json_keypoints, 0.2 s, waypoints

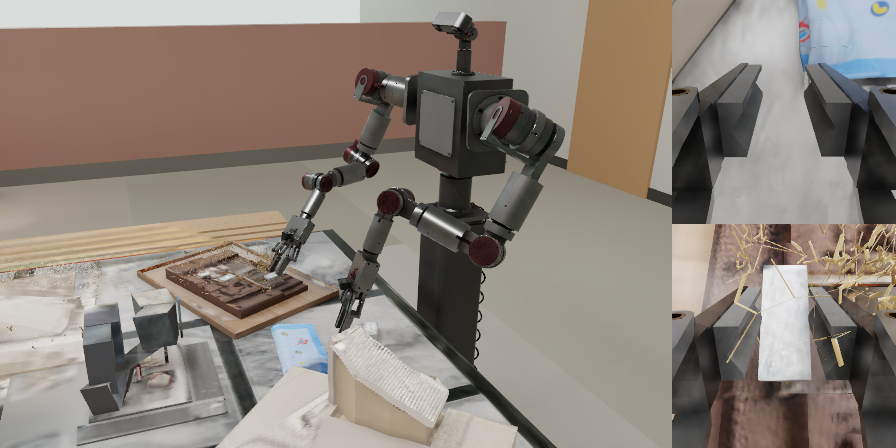R 486 -221 92, 62 31 -72, 45 -89 0, 27. L 448 318 155, 34 -4 -94, -11 -99 0, 25. Camera 934 1616 943, -32 -88 -34, -94 34 0
{"right": {"points": [412.2, -258.0, 178.9, 475.6, -199.9, 91.9, 496.9, -242.1, 92.0]}, "left": {"points": [406.8, 322.6, 268.1, 445.3, 296.3, 155.3, 450.4, 340.5, 155.5]}}

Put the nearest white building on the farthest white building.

{"right": {"points": [400.0, -236.6, 211.0, 464.3, -182.2, 123.8, 480.8, -212.4, 123.9]}, "left": {"points": [406.8, 322.4, 268.2, 445.2, 295.2, 155.4, 450.4, 341.1, 155.6]}}
